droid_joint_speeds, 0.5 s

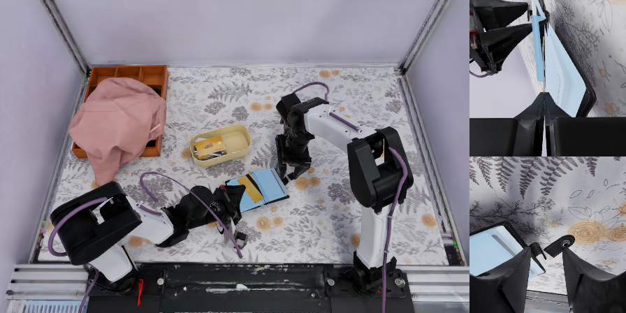R joints 25 114 83 -57 -6 22, 298 -131 43, -2 12 -99, 5 -99 -12, 35. L joints -54 92 18 50 10 93, 232 5 69, 40 -83 -40, -16 36 -92, 0. Camera -173 8 964, 50 2 -87, 1 -100 -2

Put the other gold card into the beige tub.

[-0.06, -0.05, -0.08, 0.00, 0.09, 0.59, 0.57, -0.01, 0.17, 0.11, 0.07, 0.04, 0.01, 1.00]
